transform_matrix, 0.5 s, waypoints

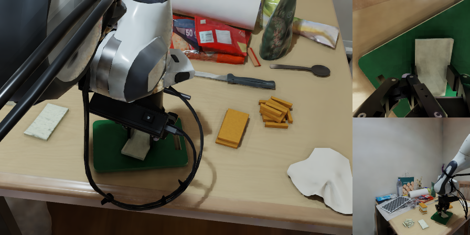R 586 -141 25, 0 0 -100, 28 96 0, 45. Camera 22 -199 743, 66 -1 -75, 7 -99 8
matrix: -0.959 0.284 0.000 0.586 0.284 0.959 0.004 -0.141 0.001 0.004 -1.000 0.025; gripper: 0.045

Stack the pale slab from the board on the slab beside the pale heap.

matrix: -0.960 0.281 0.002 0.603 0.281 0.960 0.004 -0.031 -0.001 0.005 -1.000 0.062; gripper: 0.031
